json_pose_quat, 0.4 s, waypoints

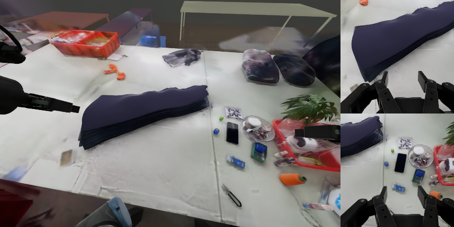R 396 -352 416, 47 -1 -88, 0 -100 1, 62. L 378 362 422, 48 -3 -88, -3 -100 2, 61. Camera 215 9 680, 59 9 -80, 15 -99 0
{"right": {"position": [0.396, -0.352, 0.416], "rotation": [0.003, 0.970, -0.001, 0.242], "gripper": 0.062}, "left": {"position": [0.378, 0.362, 0.422], "rotation": [0.013, 0.969, -0.012, 0.247], "gripper": 0.061}}

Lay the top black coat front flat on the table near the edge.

{"right": {"position": [0.534, -0.280, 0.345], "rotation": [0.002, 0.976, -0.083, 0.202], "gripper": 0.061}, "left": {"position": [0.399, 0.422, 0.356], "rotation": [0.012, 0.972, -0.115, 0.205], "gripper": 0.062}}
